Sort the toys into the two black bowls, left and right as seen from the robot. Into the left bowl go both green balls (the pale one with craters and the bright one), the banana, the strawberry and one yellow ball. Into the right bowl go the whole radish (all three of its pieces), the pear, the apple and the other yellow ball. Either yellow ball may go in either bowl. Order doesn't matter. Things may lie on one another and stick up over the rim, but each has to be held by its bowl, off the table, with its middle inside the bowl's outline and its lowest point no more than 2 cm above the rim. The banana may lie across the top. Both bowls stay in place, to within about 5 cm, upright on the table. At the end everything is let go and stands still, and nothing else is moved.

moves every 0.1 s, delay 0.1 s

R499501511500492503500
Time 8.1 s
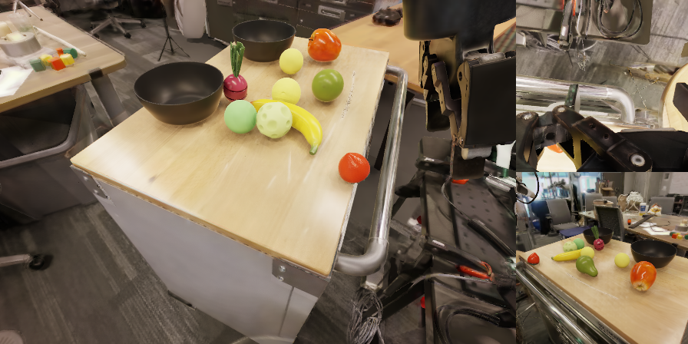C547 R548543297531591474473483405086e637433310

R497503522500485505500
R495504536500479507500
R493505546500477508500
R494505539500482507500
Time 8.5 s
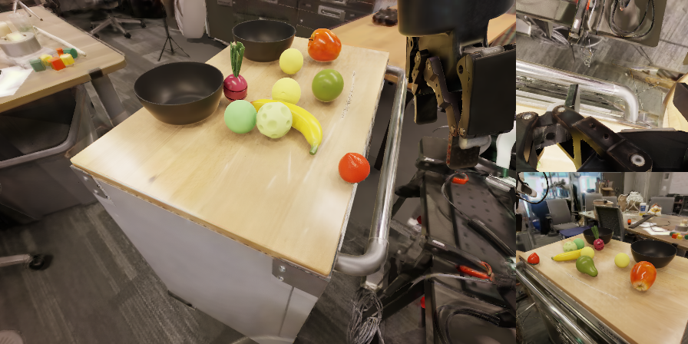C547 R548543303531593479487482403086e637433310

R493505542500482507500
R492506544501480507500
R493505538501483506500
R493506541501482506500
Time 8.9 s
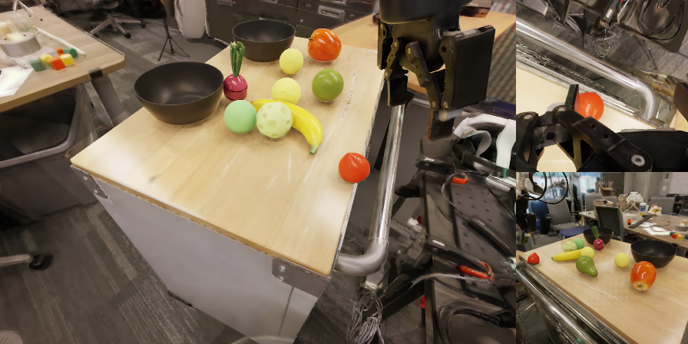C547 R546545314528595484507481402086e636433312

R493506545500480507500
R493505539500482506500
R493505542500482506500
R493506545501480507500
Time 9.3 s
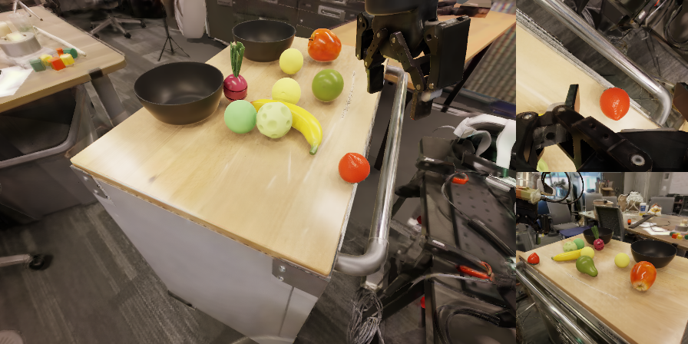C547 R545546325525596488525482405086e636433313

R493505539501483506500
R493505542501481507500
R493505545501480507500
R494505539501483506500
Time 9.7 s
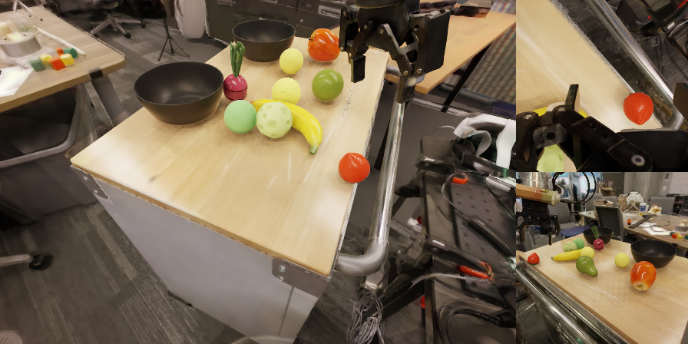C547 R543547336521598493542484411086e635433314

R495505542500482506500
R494506545500480507500
R494505539501482506500
R494506542501481506500
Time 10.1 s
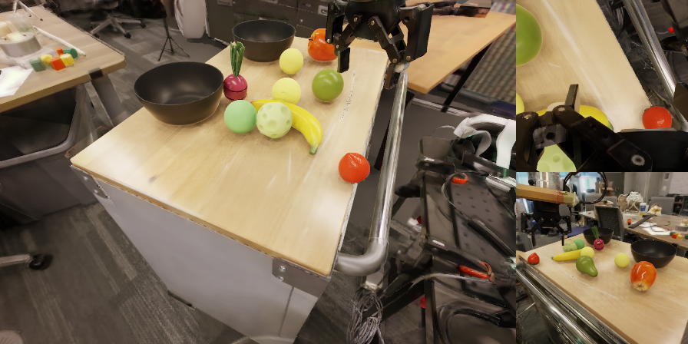C547 R541549347516599495558487420086e634433316

R494505543501480507500
R494505539501482506500
R495504538501483506500
R494503534501485505500
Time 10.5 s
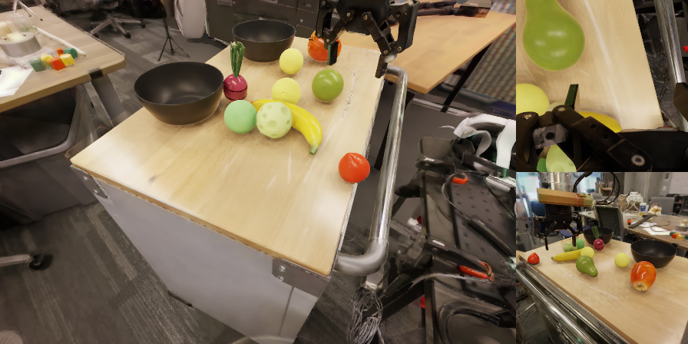C547 R540550358510599497572491431086e633433317

R494503531501486505500
R494502528501487504500
R495501523502490503500
R495500520502490503500
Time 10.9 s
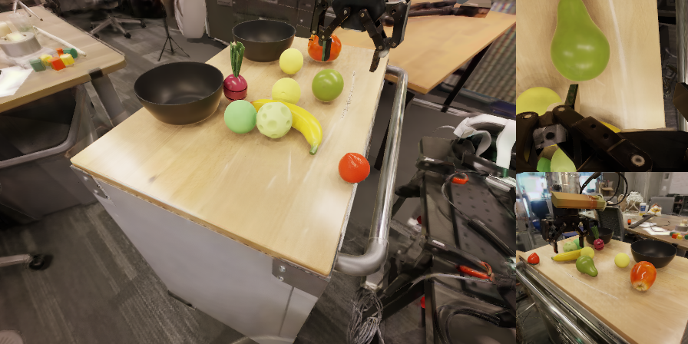C547 R539551365506600498581494441086e632433319

R495500518502490503500
R495500518501490503500
R496500518501490503500
R496500518501490504500
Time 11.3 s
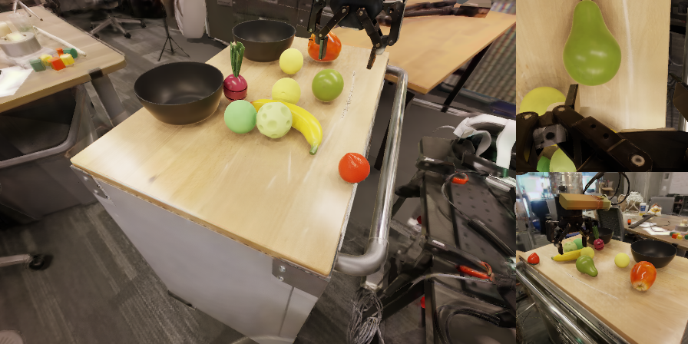C547 R539552368504600499586496448086e631434319

R496500517501491504500
R496500513501493503500
R497500510501496502500
R497500507
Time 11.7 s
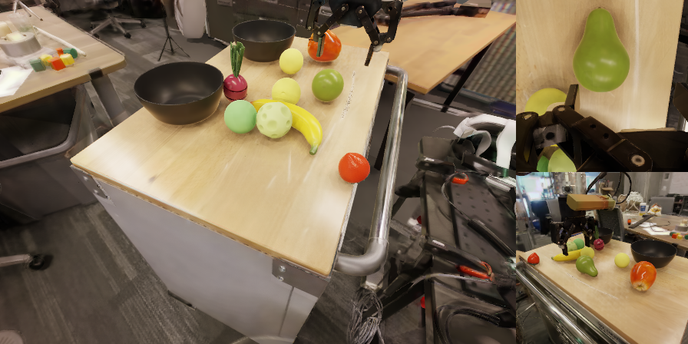C547 R538552371501600500589499455086e631434320

R497500506
R498500506
R498500506
R498500505
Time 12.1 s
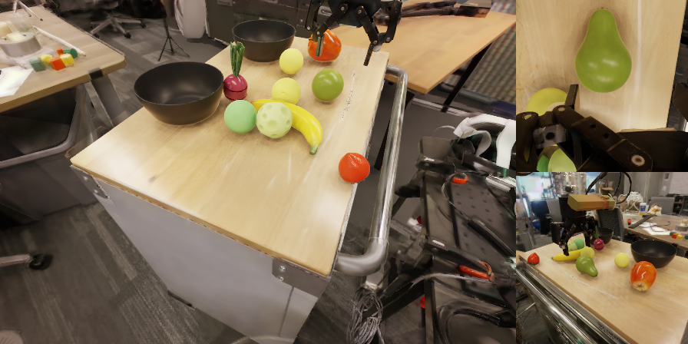C547 R538552372501600500590499456086e631434320

R499500504
R499499502
hold
hold
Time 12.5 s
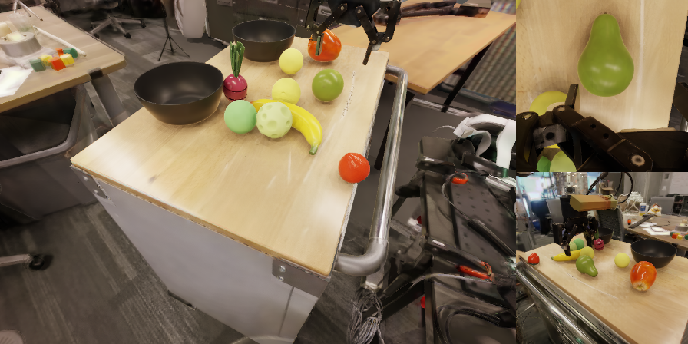C547 R538552373500600500590500456086e631434320

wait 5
R498509502
R496518504
R494531507
R492542508
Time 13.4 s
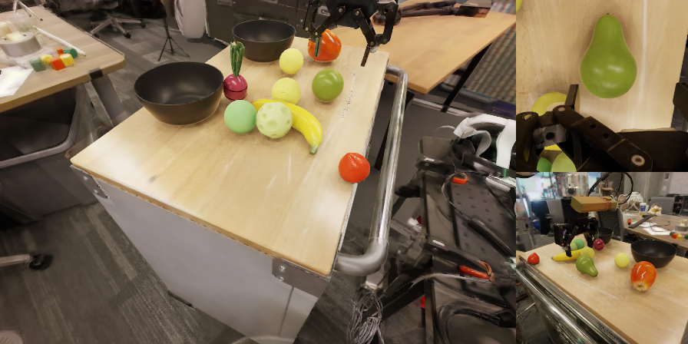C547 R537554373500600501590500456086e629434321

R494542506
R496539504
R498526502
R499514501
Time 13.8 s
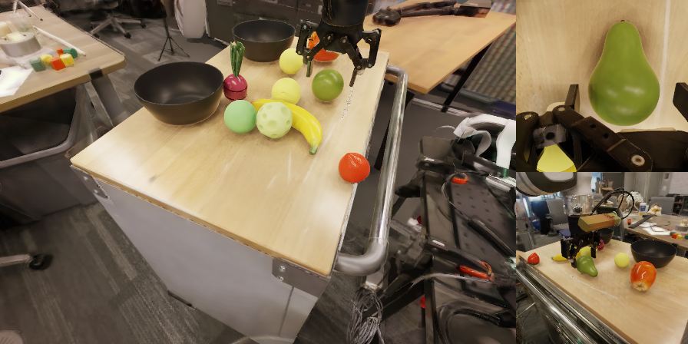C547 R536565375501600501590499456086e620436323

R500505500499500501460
R500499500499500501460
R500498500499500502460
R500498500499500501460
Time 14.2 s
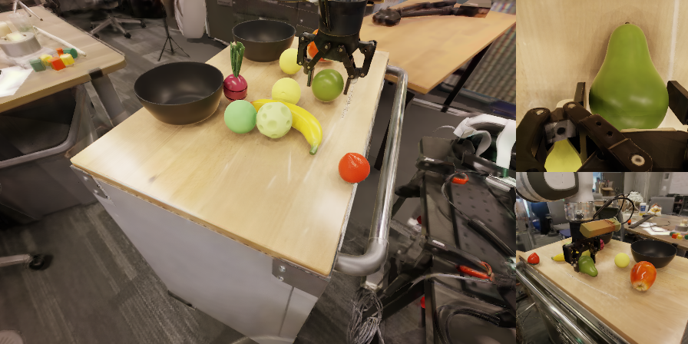C547 R535568375501600501590499457066e618436324

R500498499499500501460
R501499499500500501460
R501499499500500501460
R501499499500500501460
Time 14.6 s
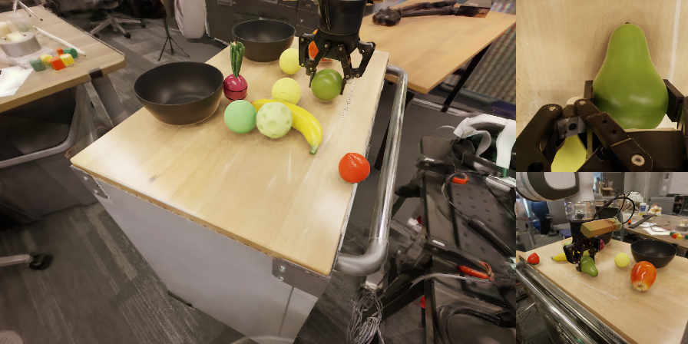C547 R535568376501600500590499456062e618436324

R501499498
R501499497
R501500497
R501500497
R501491497
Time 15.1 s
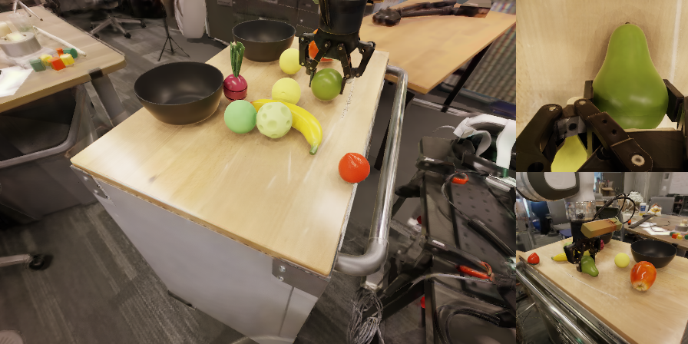C547 R535568376500600500590500456062e618436324

R501483497
R499471501500506500490
R499462505499513499490
R497458510499518498490
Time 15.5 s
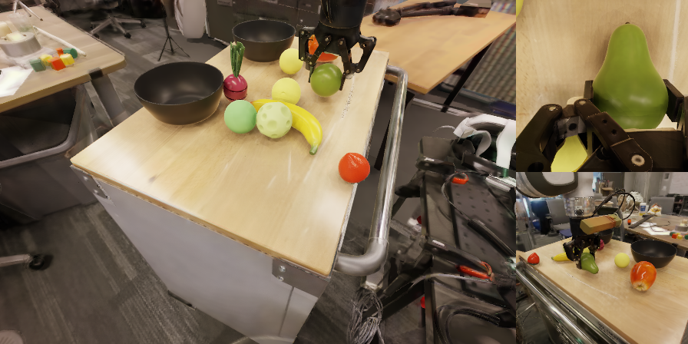C547 R534563376498600500589502454062e621435323

R494457514499520497490
R495470512500516497490
R497482508500510497490
R500493505500506496490
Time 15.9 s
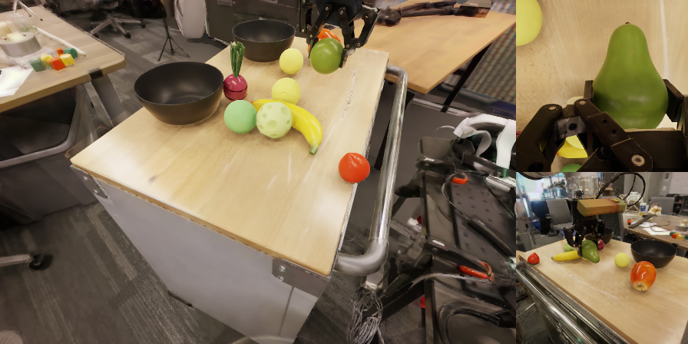C547 R532553378497600500582503442062e624435322

R502498504500504496490
R502498504500503496490
R502498504500503496490
R501498504500502497490
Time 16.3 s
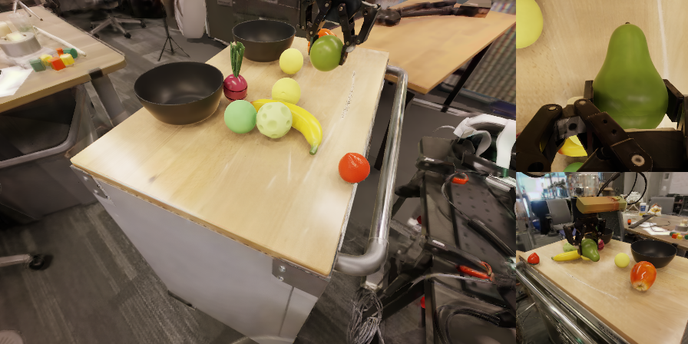C547 R533553378498600500580502440062e625435322

R500499505501501497490
R500501505
R500502504
R499503502
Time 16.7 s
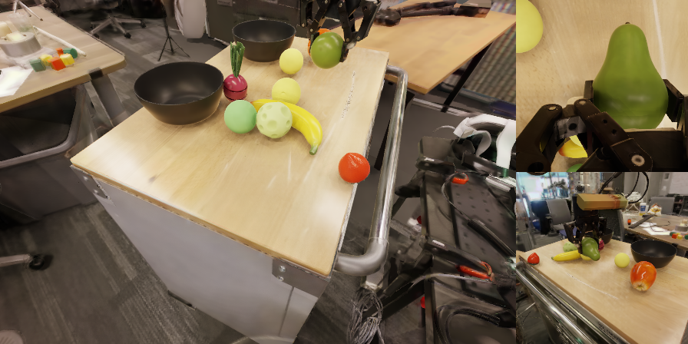C547 R533552379500600500579500439062e624435323

hold
hold
hold
hold
